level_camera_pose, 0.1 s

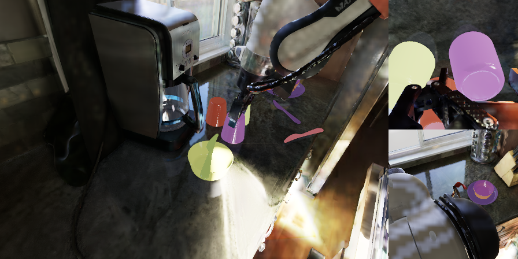R 140 359 527, -14 99 8, -52 0 -86, 79. Camera 430, 1 61 79, 100 -2 0
R535590382486599508448500414079

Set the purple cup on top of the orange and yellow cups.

R534591382485599509449500414080
